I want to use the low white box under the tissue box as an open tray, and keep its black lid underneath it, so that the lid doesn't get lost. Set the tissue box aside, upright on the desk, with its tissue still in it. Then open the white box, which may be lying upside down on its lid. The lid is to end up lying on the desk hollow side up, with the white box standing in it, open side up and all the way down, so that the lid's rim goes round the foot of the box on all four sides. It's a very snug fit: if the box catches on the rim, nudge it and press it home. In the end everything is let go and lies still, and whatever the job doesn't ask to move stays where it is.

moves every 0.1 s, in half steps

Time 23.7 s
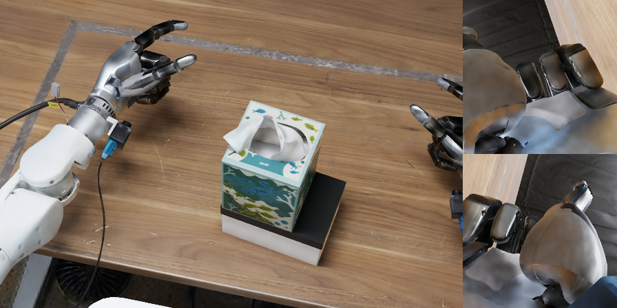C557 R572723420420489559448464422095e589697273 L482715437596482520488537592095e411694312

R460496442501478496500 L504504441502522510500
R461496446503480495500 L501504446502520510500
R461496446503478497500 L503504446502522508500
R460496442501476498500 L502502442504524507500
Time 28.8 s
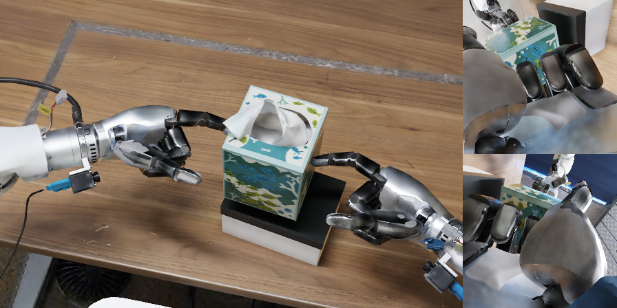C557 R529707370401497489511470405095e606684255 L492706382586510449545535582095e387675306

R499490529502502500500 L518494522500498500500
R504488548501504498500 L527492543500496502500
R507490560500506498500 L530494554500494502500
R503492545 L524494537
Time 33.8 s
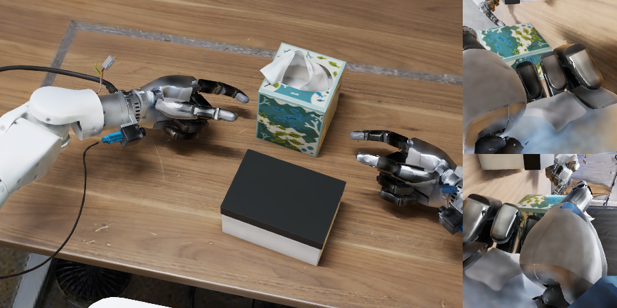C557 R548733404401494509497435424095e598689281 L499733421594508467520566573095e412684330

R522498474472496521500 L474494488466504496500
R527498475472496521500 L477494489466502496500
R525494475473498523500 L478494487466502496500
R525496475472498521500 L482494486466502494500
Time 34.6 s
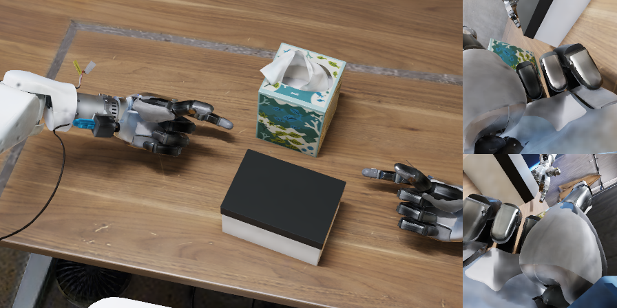C557 R556731392408464513527414456095e602685283 L492730415593483466528591531095e412678336

R518500475471500522500 L487498483466500496500
R514498476471500522500 L491496482464498497500
R513500476471500522500 L491498480464500497500
R509500477471500524500 L491498482464500497500
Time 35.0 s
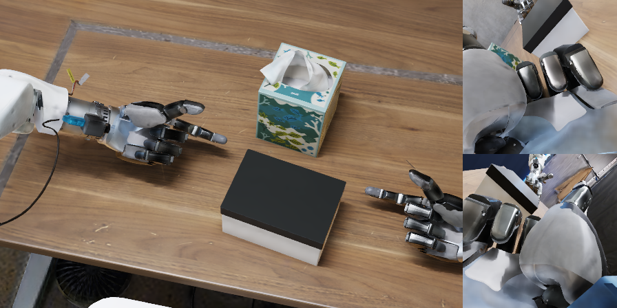C557 R558730386415452522542413475095e603683284 L489729411592472472531595507095e413675339

R507500478471500524500 L493500481464498497500
R501500479471498524500 L493500481466498496500
R497500480471498524500 L493500479467498498500
R493500481471500524500 L497500480465498499500
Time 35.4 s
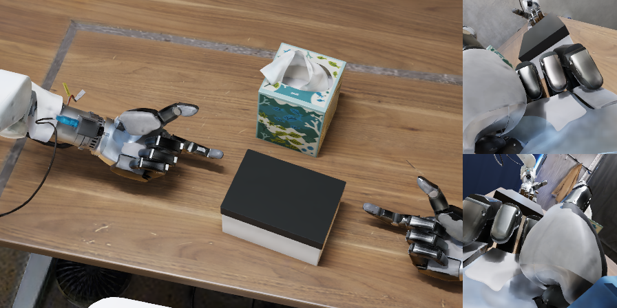C557 R558730382424444532558418493095e603683287 L487727407592464482533593484095e416673342

R491502482471500524500 L497500478465498499500
R487502483475500523500 L497502480469498500500
R489502488478500520500 L498504484473498499500
R491502490482500517500 L500502485479498497500
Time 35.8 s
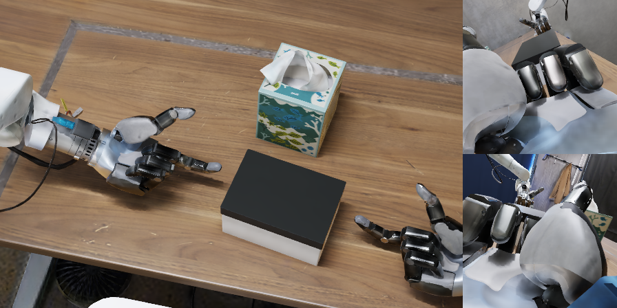C557 R557730378433439542570428507095e601684288 L487727404591459491536587466095e418672345

R491502490483500515500 L498504486479498499500
R489502490483500515500 L498504486479498499500e505486513
R487502491484498517500 L498504486480500501500e508484515
R490502494488498511500e501494512 L492518484485502508500
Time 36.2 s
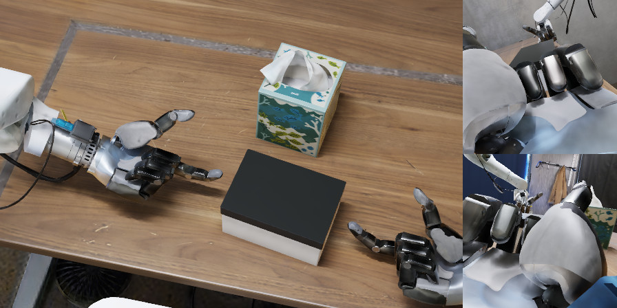C557 R555729377440436549577438514095e600684290 L486726401591458498537581455095e419670347

R495504497e507492504 L496512493493500504500
R499510494 L499506496
R497506497 L501504498
L501504498
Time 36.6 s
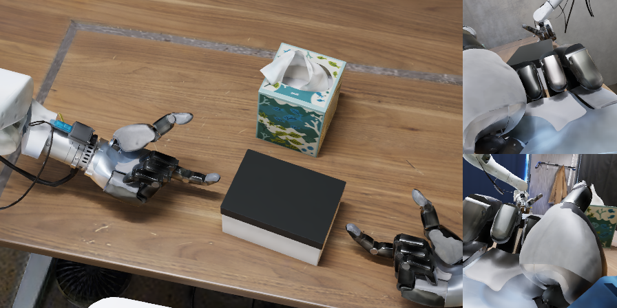C557 R554730376440437550578439516095e600683291 L486727401591458499536580453095e419670346

L501504498
L501504498
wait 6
R484498508 L518498491
R467498517 L535498483
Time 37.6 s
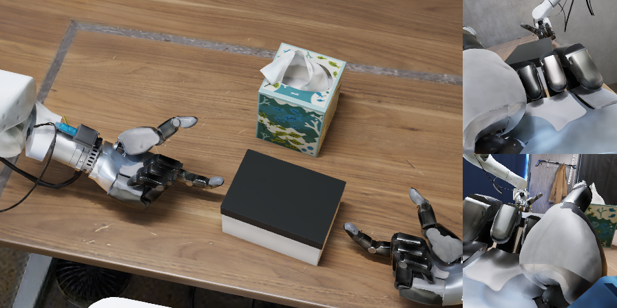C557 R553730377440438550577438516095e600683291 L489728400591459499536581453095e418671346

R466494513 L531492484
R477496508 L518490491499502496500e493498498
R486496503 L514490497e500492506
R482494502e504492507 L516494492
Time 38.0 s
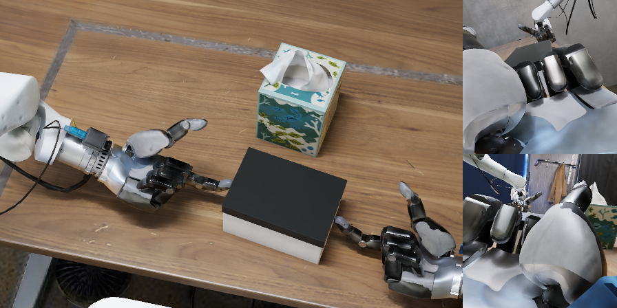C557 R550729379440438551577438515095e599684291 L491727399591459499536581453095e416671344

R482492501501496504500e507490511 L516490492499504496500
R481494497500492502500 L516484492499504494500
R482474501500490502500 L517464496499506494500
R484454504500488502500 L519444495499508494500
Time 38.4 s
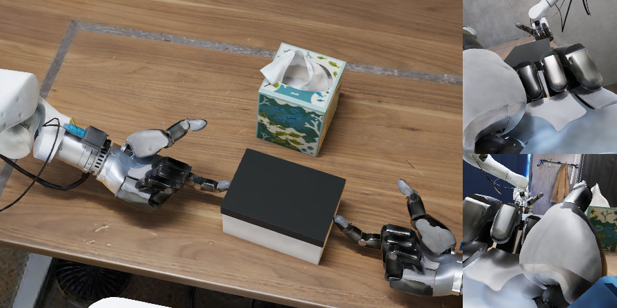C557 R550727379438438548576437518095e601681293 L491726398592460498534581452095e416670345

R485440508500486502500 L520432497500510494500
R485438508501486504500 L520432497500510494500e490462519
R485456508503492503500e512478515 L517452496499506494500e494470516
R484480504e508486508 L515486488500506498500
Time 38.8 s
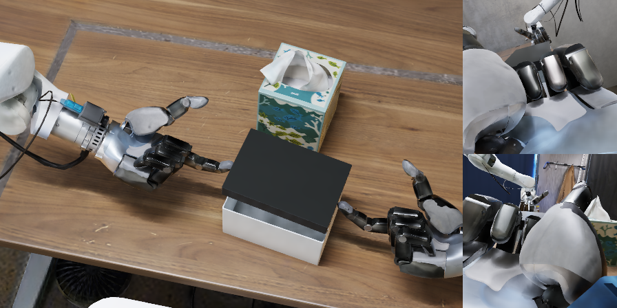C557 R550719381435439545575437522095e604677295 L491716400591458495534580452095e413664347

R481494497 L514500484497506497500
R483492498 L516490490499504494500
R486488502 L519486493
R486488502 L519486493
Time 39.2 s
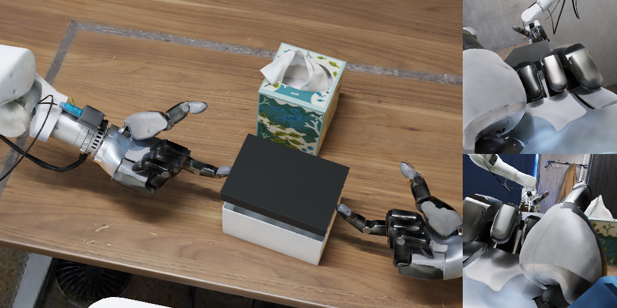C557 R549720380434439545574437523095e604677295 L491717399591459495533580451095e413664347

R486488502 L518486491499504494500
R486488502 L518486491499504494500
R486490502 L519486493
R488490501 L519486493
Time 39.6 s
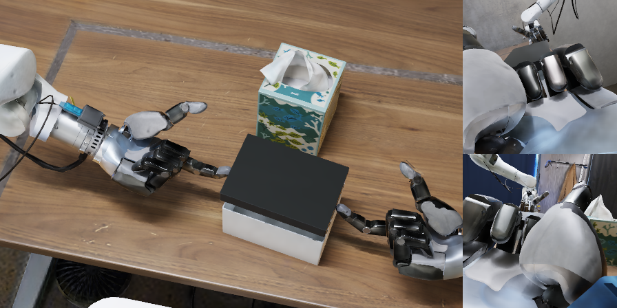C557 R549719380434439545574437523095e604677295 L491717399591459494533580451095e414664347

R488488501 L519486493
R486490502 L519488493
R486490503 L519488493
R488490501 L519486493
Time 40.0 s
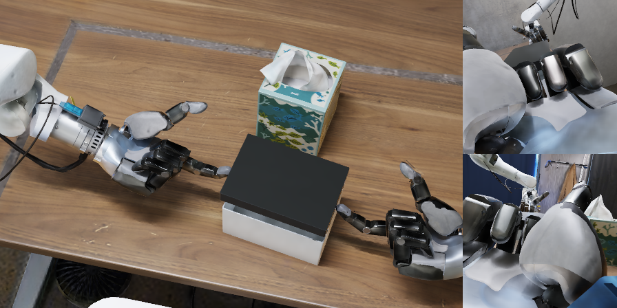C557 R549719380434439545574437523095e604677295 L491717399591459494533580451095e413664347

R486490502 L519486493
R486490502 L519486493
R484484502507496502500 L516484492504504493500
R482480502512494499500 L512480489510504491500
R478472502517490494500 L505476486516506490500
R477468500522486490500 L502474485522508488500
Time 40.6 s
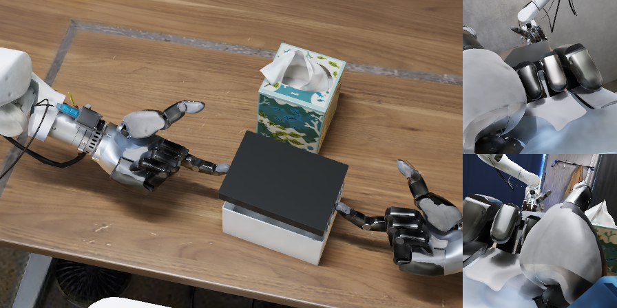C557 R548718380429439536569431521095e605675296 L490716398590457489535584458095e410664346

R469462502528482487500e515470517 L494472485528510489500
R460460504531482486500e515468519 L483470484530510488500e466482488
R451462502531480484500 L475470484532510488500e464480487
R447468501531478484500 L472478480532512490500
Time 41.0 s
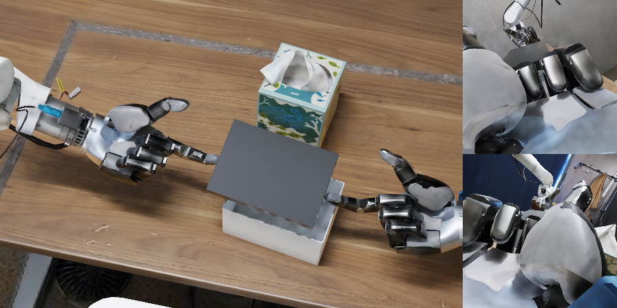C557 R542712380418444515557419513095e608669298 L485711396586456473538589476095e403661342

R445464504531478484500 L468480481533510492500
R439462505529480484500 L463480483533508492500
R431466505529480484500 L457482484533506494500
R429470506531480484500 L455484485534506495500
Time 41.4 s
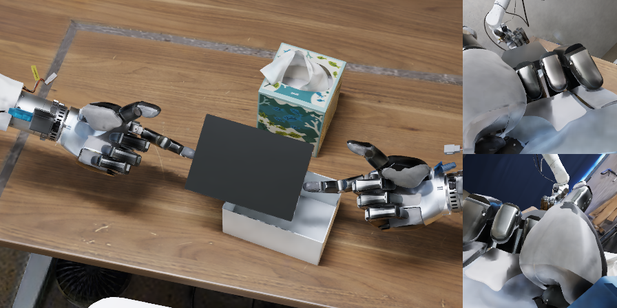C557 R532708381410456493544410502095e608666302 L475709394583462460540591497095e396659337

R425472505531480484500 L453486485534506495500
R424474503530480482500 L451486486534506495500
R420476502530480482500 L449490486534506497500
R418478502530480482500 L449494486535504499500
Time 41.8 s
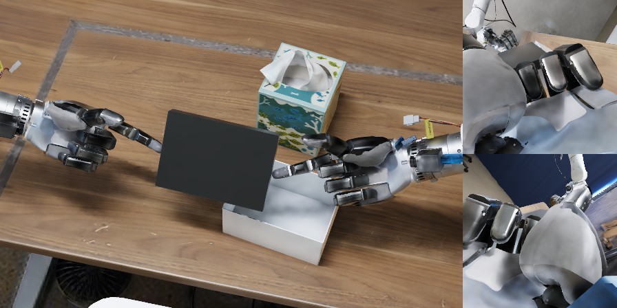C557 R519706383407475474529405487095e606664307 L463709393582474449540589519095e390656331

R418484500530482482500 L447498487535504501500
R417486498530482482500 L447502485535504501500
R416492495530482482500 L447506487535504501500
R416494495530484482500 L447510487536504503500
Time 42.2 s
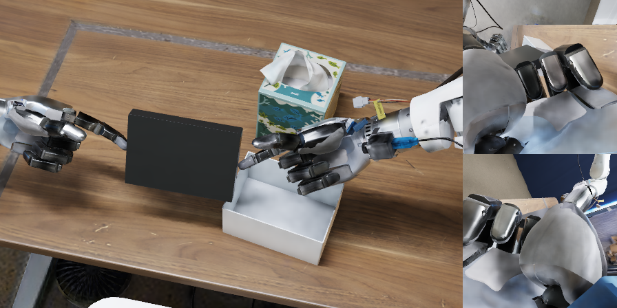C557 R505707384408497462515406469095e602663312 L450710390581490443539583541095e385654325

R416496493530486482500 L448514489536502505500
R415498491530486482500 L448516491536502505500
R418504488530486482500 L452520490534502506500
R420508487530486482500 L456522489535500508500
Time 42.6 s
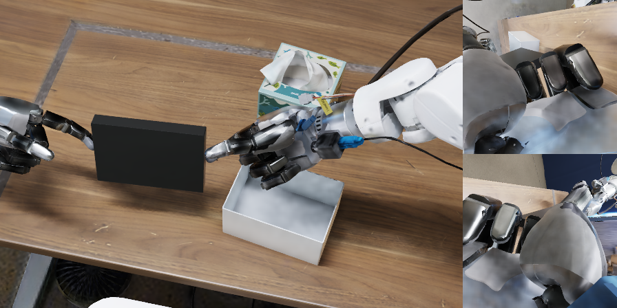C557 R491710385412522457503414450095e598664316 L439715389581510443534571561095e381652320

R426514484530488482500 L460526488537500507500
R430518483532490481500 L466528486537500507500
R435522479532492481500 L470532487535500510500
R436524477531494484500 L472536487535500510500
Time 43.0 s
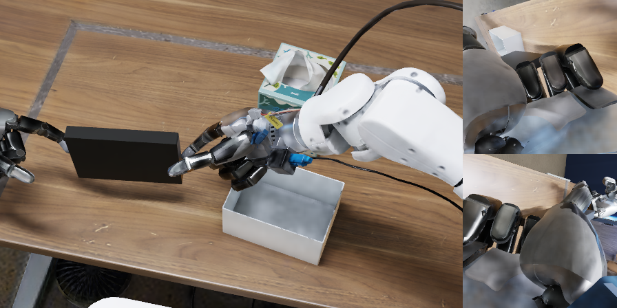C557 R481716385419546463492429430095e592667318 L431721388581531450529554579095e379651315

R442530476531496484500 L480536487535498508500
R448532474531496484500 L485538483535498508500
R456536472531498484500 L494538483533498508500
R464538472529502484500 L502538485533498508500
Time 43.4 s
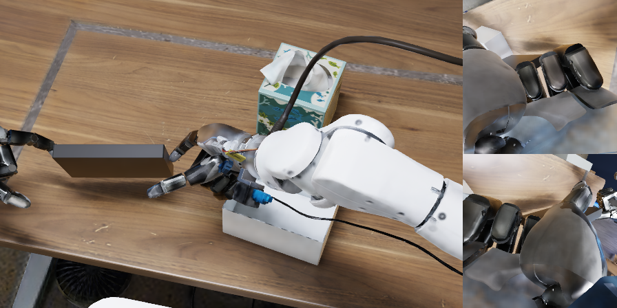C557 R476723385427565479481450415095e587673317 L427730386579549462523534591095e378652312

R467540469530504486500 L507536488535498508500
R470542471531504486500 L510534489535498508500
R470546471526504487500e473534482 L511530493533498506500e497514478
R470546471522506490500e470534481 L511526495530496505500e497516478
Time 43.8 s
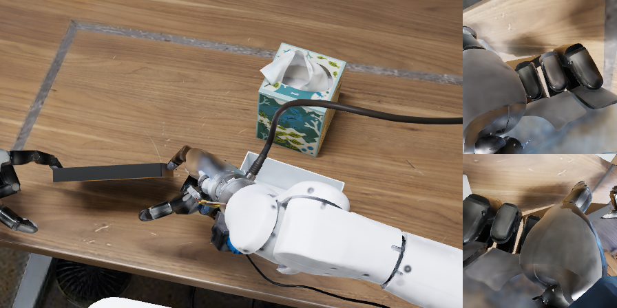C557 R473732383434576500470474408095e582681313 L427739384575563477519513597095e377653309

R474540478513504493500 L515518500517496504500
R476538477499502496500 L515516502505498505500
R479528481498502499500 L517510496503500503500
R480524478498502499500 L517510485503500503500
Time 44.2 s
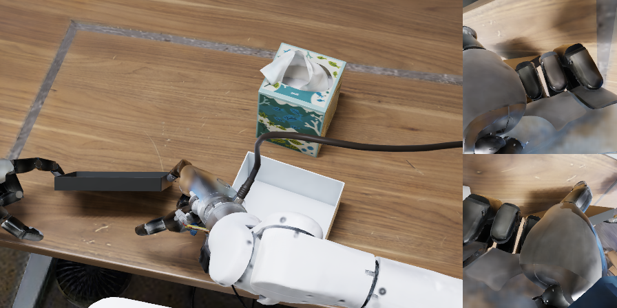C557 R472739382438579505465479409095e578685310 L427744384572568484515508599095e376652306

R479520466498502499500 L516508475501500504500
R478516462e478532469 L516508467499500504500
R478516462e483532465 L515514463498500507500
R478520460495500505500 L516516465498502507500
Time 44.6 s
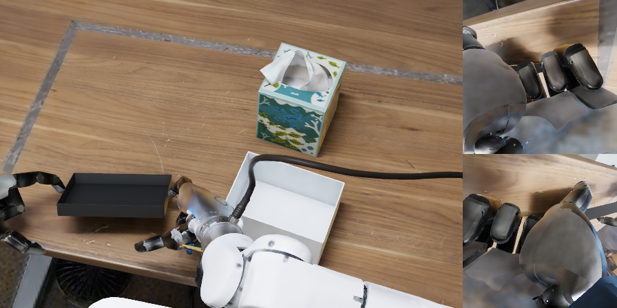C557 R472744377440580506463480409095e575690305 L427747379568571485513509599095e375648303

R477520465497500505500 L516514473500502506500
R478518471 L515510480501500506500
R477520475 L517514479501498506500
R480526476 L520514481501500506500
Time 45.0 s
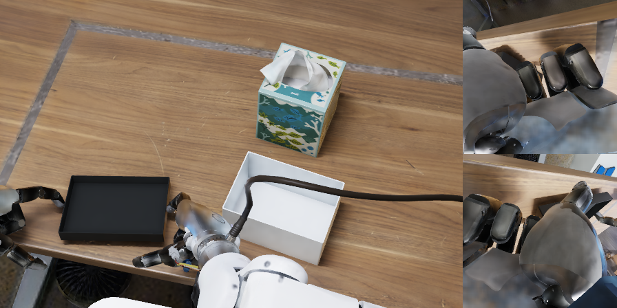C557 R471748373440580507462479410095e574693301 L427752376563576487509509599095e374647299

R487520483e494516475 L517510485
R492514485499500502500e494516475 L514504490500502500500
R497508486 L507502494498500500500
R504506493496500501500 L500502494e497516474
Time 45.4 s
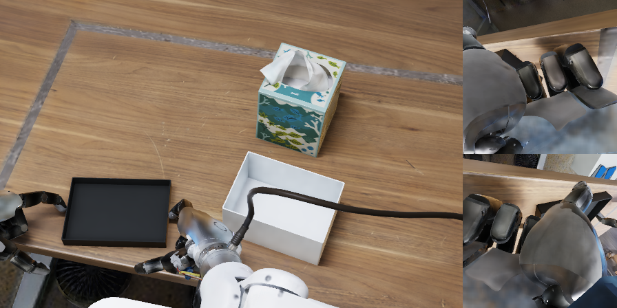C557 R472751372440580507462479410095e574695298 L428753375563577487509509599095e374647298

R509506494 L493502496e496528462
R511504495e503506487 L486498502
R514502498e504506484 L485490514
R516502496500502498500 L486496510
